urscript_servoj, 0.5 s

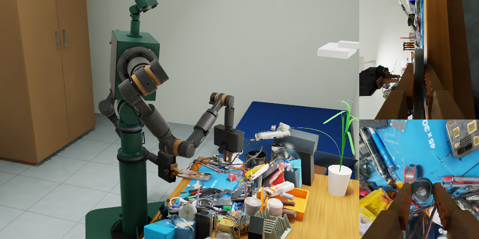R joints 129 -109 54 80 6 -118 11, 414 -177 106, 0 -1 -100, -52 85 0, 20. L joints -63 -113 116 -59 69 -46 75, 213 -89 10, 43 -90 0, 0 0 -100, 8. Base. Head -30 60. Camera -167 -1791 922, 20 92 -34, 98 -22 0
servoj([2.2515, -1.9038, 0.9453, 1.3959, 0.1109, -2.0527, 0.1977]) # right
rq_move(185) # right
servoj([-1.0994, -1.9705, 2.0261, -1.0274, 1.1968, -0.7971, 1.3067]) # left
rq_move(228) # left
set_base([0.000, 0.000, 0.0000])
set_head([-0.5222, 1.0454])

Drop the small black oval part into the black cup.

servoj([2.4924, -2.0819, 0.9039, 0.9854, 0.1428, -1.8967, 0.1194]) # right
rq_move(226) # right
rq_move(255) # left
set_base([0.000, 0.000, 0.0005])
set_head([-0.5205, 1.0444])
